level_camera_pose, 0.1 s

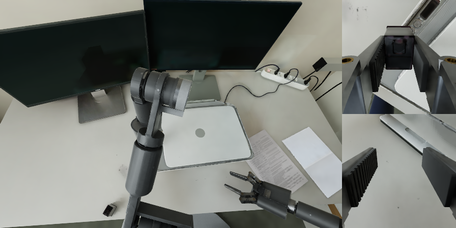R 277 666 71, -68 59 44, 54 -1 84, 48. L -44 562 190, 0 100 0, 70 0 71, 25. Camera 770, 5 87 48, 100 -6 0
R569667268432559544554499584048 L489641298500600500570500571025

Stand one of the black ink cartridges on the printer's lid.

R569667268432559544554499584049 L521643301500600500576500565015
